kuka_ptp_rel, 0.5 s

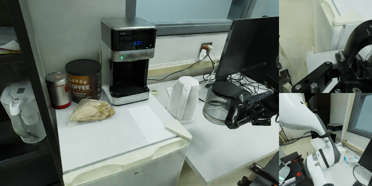R joints -27 19 -25 -143 62 108 13, 344 -156 213, 41 72 -56, 90 -43 9, 16. Camera 163 500 657, 66 -53 -54, -59 -80 7

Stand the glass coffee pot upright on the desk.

PTP_REL {A1 -3.01, A2 12.05, A3 1.69, A4 8.38, A5 0.87, A6 -1.52, A7 -5.14}
GRIP(0.0)
